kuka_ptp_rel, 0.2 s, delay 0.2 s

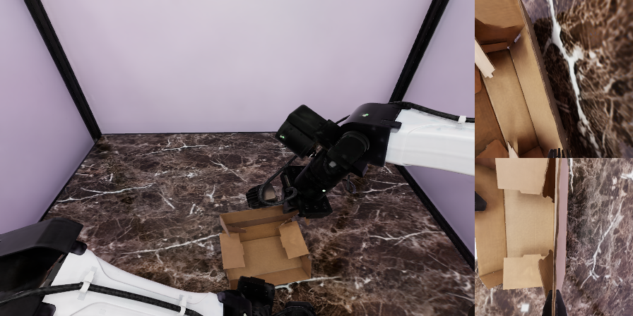R joints 55 96 84 -58 -3 -50, 235 -100 158, 17 30 -94, 96 16 23, 1. L joints -90 124 81 -31 -50 22, 133 -34 37, 77 -16 -62, -60 16 -79, 0. Camera -87 1 580, 76 0 -65, 0 -100 -1

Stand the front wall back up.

R: PTP_REL {A1 0.11, A2 0.18, A3 0.16, A4 -0.05, A5 0.27, A6 0.27}
R: GRIP(0.0)
L: PTP_REL {A1 -0.05, A2 -0.07, A3 0.09, A4 -0.07, A5 0.30, A6 -0.11}
